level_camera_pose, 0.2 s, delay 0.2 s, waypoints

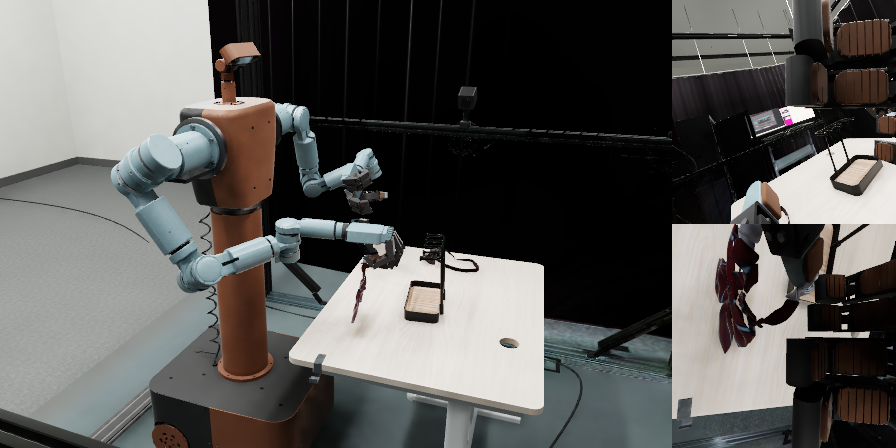R 130 599 1314, 5 100 -2, -83 5 55, 5, tips -71 -83 98, -69 -99 104, -43 -100 95, -14 -82 62, 5 -92 53. L 142 540 1758, 93 -10 -35, -36 -10 -93, 115, tips -78 57 118, -104 185 106, -80 199 102, -12 82 61, 8 92 53. Camera 766, 0 34 94, 100 0 0
R532650579505600498417505555005t500500500i500500500m500500500r500500500l500500500 L536635690593490465464490407115t500500500i500500500m500500500r500500500l500500500

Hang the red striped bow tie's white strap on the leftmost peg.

R537627592507600499421507561003t499500500 L530628666591476467464487408111t500501499i502497502m502497502
